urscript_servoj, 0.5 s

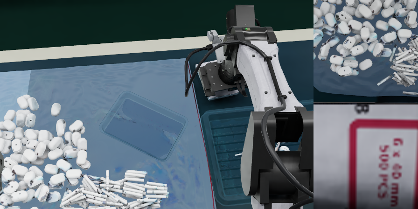R joints -5 146 127 -56 -5 -14, 552 -213 23, 27 7 -96, 17 -99 -2, 75. L joints 13 78 99 -85 6 11, 274 229 312, 45 0 -90, 0 -100 0, 94. Camera 55 -13 805, 51 -5 -86, -9 -100 0
servoj([-0.0887, 2.5431, 2.2214, -0.9815, -0.0866, -0.2517]) # right
rq_move(51) # right
servoj([0.2287, 1.3543, 1.7239, -1.4807, 0.1091, 0.1990]) # left
rq_move(0) # left

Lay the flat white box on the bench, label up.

servoj([-0.0973, 2.5355, 2.1681, -0.9161, -0.0789, -0.2484]) # right
rq_move(66) # right
